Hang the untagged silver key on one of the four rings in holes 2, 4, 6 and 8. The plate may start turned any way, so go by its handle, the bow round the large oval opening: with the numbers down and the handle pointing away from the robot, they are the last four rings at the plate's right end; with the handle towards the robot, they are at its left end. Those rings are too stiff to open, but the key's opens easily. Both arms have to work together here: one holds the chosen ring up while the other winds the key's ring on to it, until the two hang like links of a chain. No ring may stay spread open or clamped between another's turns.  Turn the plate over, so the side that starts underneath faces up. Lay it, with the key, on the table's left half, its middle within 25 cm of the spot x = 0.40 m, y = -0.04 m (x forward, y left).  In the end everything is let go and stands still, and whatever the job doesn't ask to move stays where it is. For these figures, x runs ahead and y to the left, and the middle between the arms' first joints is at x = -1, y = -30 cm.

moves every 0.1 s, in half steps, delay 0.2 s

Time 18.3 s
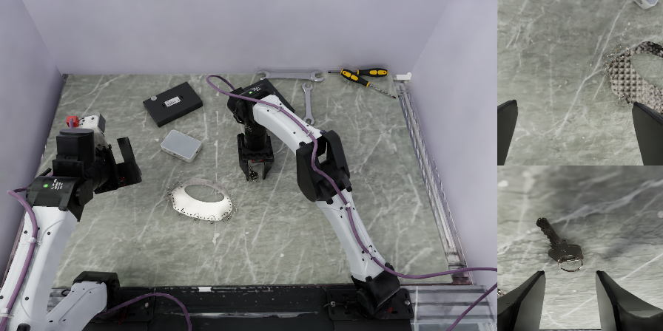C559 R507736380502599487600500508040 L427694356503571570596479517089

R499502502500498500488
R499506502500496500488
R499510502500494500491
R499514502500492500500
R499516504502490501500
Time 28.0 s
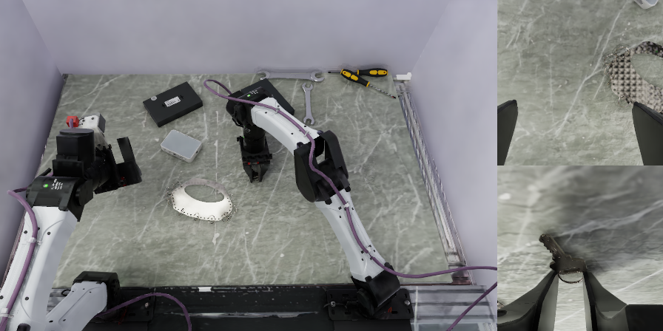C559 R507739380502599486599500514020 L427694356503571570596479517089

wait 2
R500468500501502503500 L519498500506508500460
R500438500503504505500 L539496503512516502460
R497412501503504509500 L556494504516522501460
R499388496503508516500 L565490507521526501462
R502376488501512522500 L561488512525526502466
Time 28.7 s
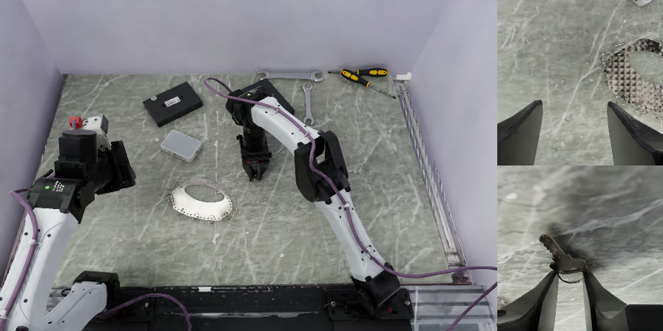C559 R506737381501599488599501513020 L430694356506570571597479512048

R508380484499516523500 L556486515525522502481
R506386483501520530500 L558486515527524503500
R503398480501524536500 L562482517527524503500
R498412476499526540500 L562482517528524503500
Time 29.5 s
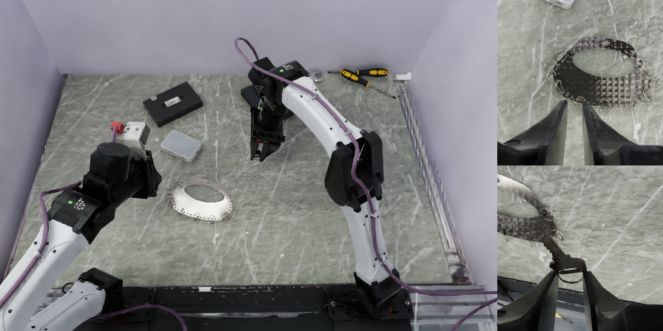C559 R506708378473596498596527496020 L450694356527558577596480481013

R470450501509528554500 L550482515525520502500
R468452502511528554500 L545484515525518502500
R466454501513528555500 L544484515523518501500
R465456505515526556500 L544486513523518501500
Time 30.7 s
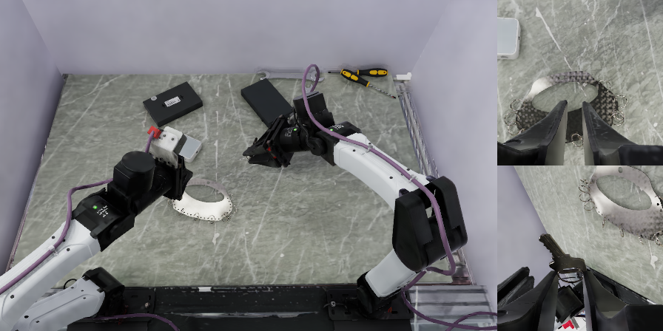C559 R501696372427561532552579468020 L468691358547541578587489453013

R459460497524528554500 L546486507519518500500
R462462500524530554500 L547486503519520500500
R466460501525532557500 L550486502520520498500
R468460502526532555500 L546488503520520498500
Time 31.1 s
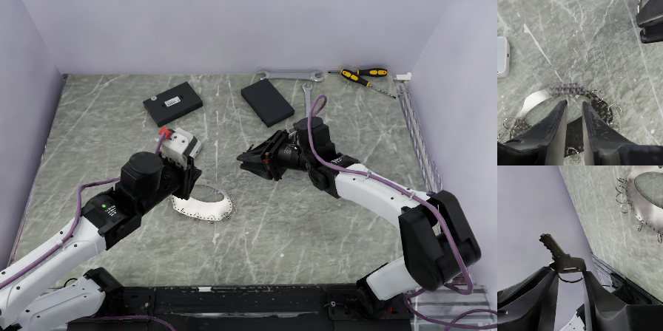C559 R496696368421543543529589466020 L473690358552537577584492446013

R474460502525530551500 L541488503517518499500
R480462508521526543500 L535488501515516499500
R488468511519522532500 L530486499513514498500
R493476508516520529500 L528486499511512498500
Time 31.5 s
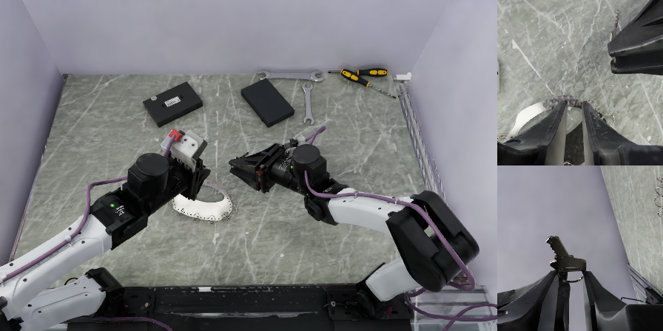C559 R491695365420523555506595470020 L478690359557534575580496440013

R493484502514518526500 L526488498511512498500
R492496497512514521500 L527492496511512499500
R495500496509514518500 L524492498511512499500
R497494497511512518500 L524492498509512499500
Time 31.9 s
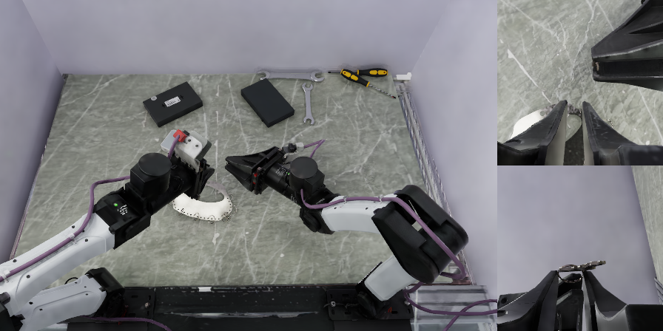C559 R489693365422511562493596474020 L480689359560531574578497438013

R501492498510510514500 L520494496509510499500
R503496499508508509500 L516494497507508498500
R504498499507506504500 L514494496507506498500
R503500499505504504500 L514496496507506498500
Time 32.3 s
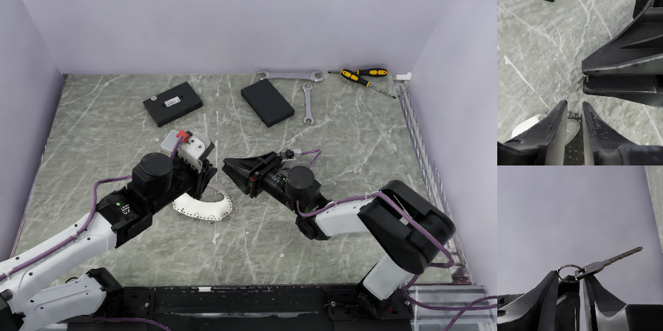C559 R488693365424504565485596477020 L482689359562530573577499436013

R501504496 L512496496504506499500
R501506496 L509496497504506499500
R499508496 L506496500
R501506498 L504496499
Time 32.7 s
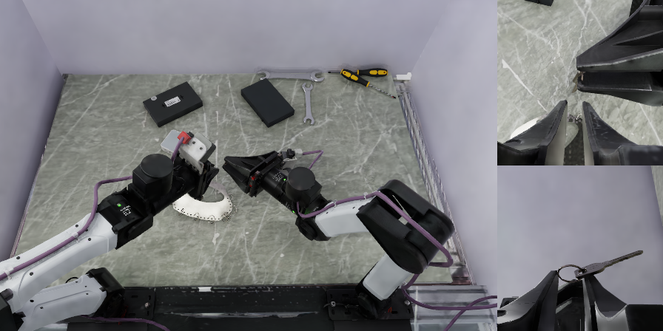C559 R488692365426502567483596478020 L483688359563529572575499434013

hold
hold
hold
hold
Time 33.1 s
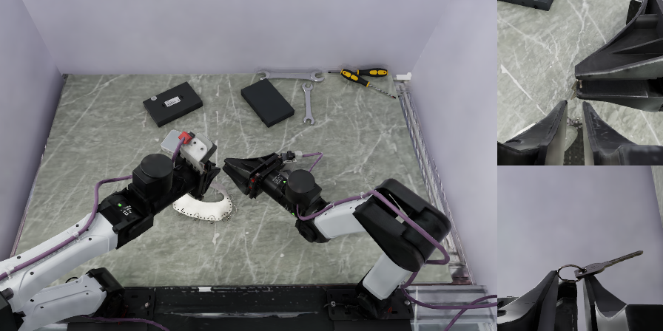C559 R489692365426501567482596479020 L484688359564527572575500433013

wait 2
L503508503
L507510504
L510514508
L512512508
L509506511
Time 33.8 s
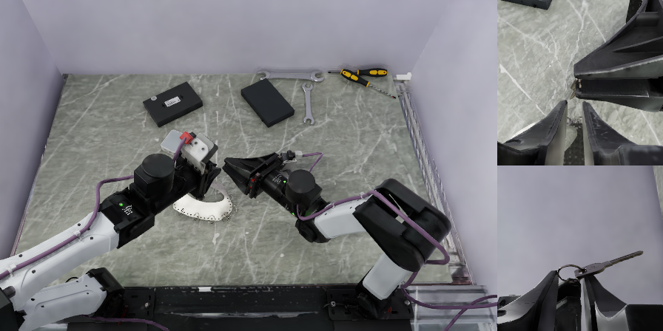C559 R489692365426501567482596479020 L484689359564528571574500433013

L507500511
L505498510
L503496509
L502496507
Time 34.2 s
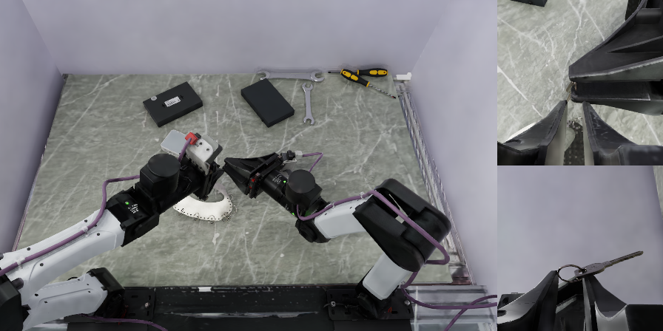C559 R489692365426501567482596479020 L486691360564529571574500433013

L501494504
L501494504
L501494504
L501494504
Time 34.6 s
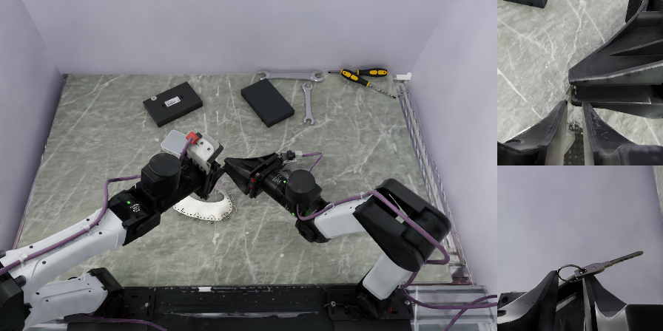C559 R489692365426501567482596479020 L486691360565529571574500433013

L499496504
L499496504
L499496502
L499496502
hold
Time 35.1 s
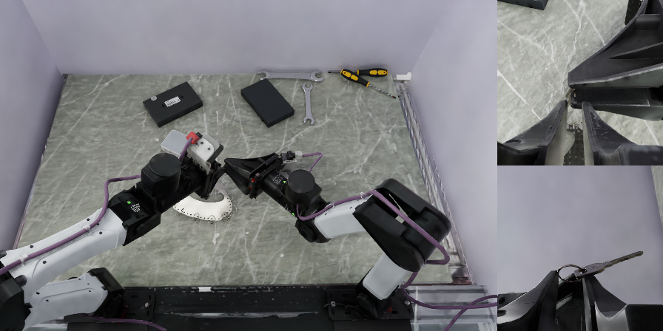C559 R489693365426501567483596479020 L487691361565528571574500433013

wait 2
R497500497503498499500
R496500494
R494500492
R492498491
R491498489503496499500
R490496486
R492496487
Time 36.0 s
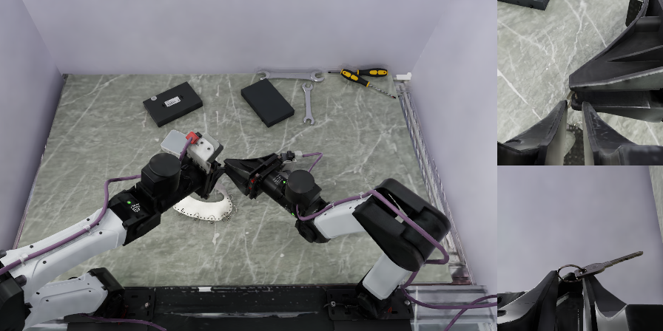C559 R488693364426502567484597480020 L486691361564528571574500433013

R490496486502496501500
R491496489
R494494492
R496494492
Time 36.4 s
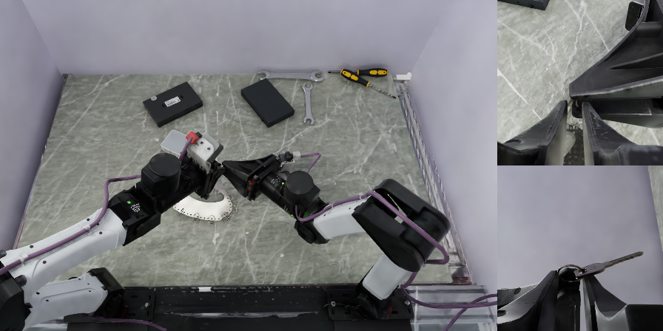C559 R487693363425502566485597480020 L486691361564528571574500433013

R496496492
R496496494
R496494494
R496494494
R497496495
R497496495
R497496495
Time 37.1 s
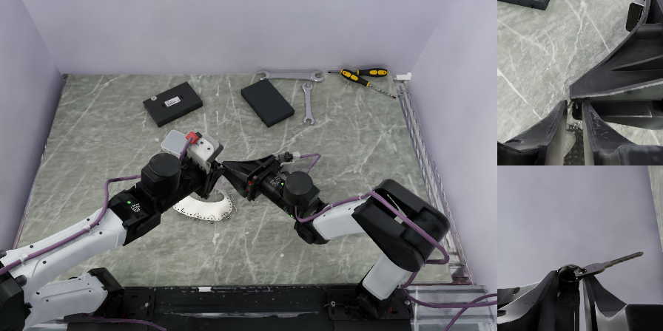C559 R487693363425502566485597480020 L486691361564528571574500433013

R497496495
R497496495
R497496495
R497496495
R497496495
R497496495
R497496497
R497498497
R497496497
R497496497
R497498497
R497498497
R497496497
R497498497
R497498497
R497494497494498504500
R497492497488498511500
R497492497488498511500
R497492497488498511500
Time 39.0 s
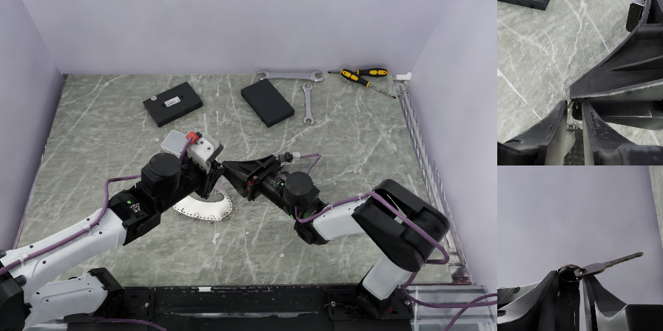C559 R487693363425502566484597480020 L486691361564528571574500433013

R499494497491498508500
R499496497494498506500
R498496499496498505500
R498496499
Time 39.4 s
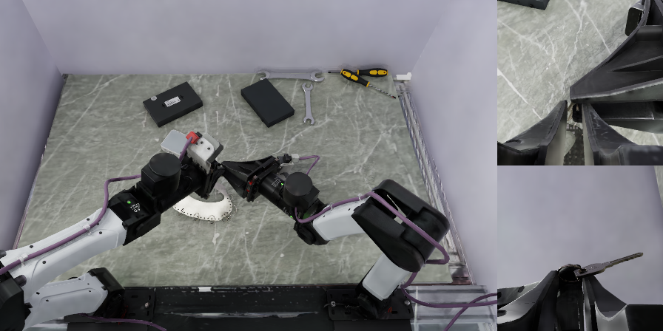C559 R487693363425502566481595476020 L486691361564528571574500433013

hold
hold
hold
hold
